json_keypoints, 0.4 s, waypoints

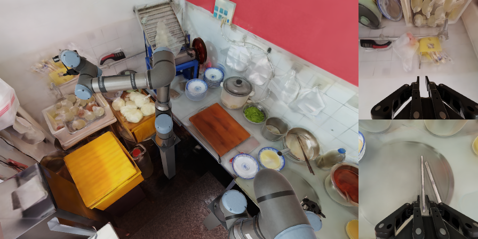R 279 -567 31, 38 -1 -93, -2 -100 0, 21. L -286 890 533, -2 90 -43, -100 0 5, 20. Camera -339 -279 1207, 36 45 -82, 78 -63 0
{"right": {"points": [233.7, -565.9, 141.6, 279.4, -546.8, 30.5, 278.8, -587.4, 30.6]}, "left": {"points": [-284.2, 781.8, 584.4, -306.6, 890.3, 534.0, -266.3, 890.2, 532.0]}}

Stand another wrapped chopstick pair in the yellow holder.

{"right": {"points": [238.8, -570.7, 140.0, 284.4, -551.5, 28.9, 284.1, -591.4, 29.0]}, "left": {"points": [-284.2, 781.7, 583.9, -306.6, 890.3, 533.7, -266.2, 890.1, 531.7]}}
